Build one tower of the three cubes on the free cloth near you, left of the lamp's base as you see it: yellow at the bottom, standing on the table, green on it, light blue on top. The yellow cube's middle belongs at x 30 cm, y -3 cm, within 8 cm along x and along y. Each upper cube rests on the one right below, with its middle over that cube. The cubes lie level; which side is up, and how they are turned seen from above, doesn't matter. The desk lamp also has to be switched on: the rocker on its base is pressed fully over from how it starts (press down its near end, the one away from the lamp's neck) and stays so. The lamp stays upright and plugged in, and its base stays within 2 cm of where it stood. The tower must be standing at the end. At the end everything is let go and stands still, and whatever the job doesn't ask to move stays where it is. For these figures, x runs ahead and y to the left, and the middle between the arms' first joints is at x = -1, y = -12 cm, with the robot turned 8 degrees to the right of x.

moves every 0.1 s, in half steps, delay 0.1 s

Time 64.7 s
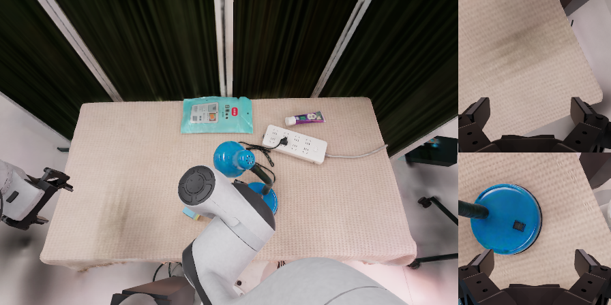C566 R498681283523597505462514408085e536544206 L381660284500600500453500412083e424546185

done
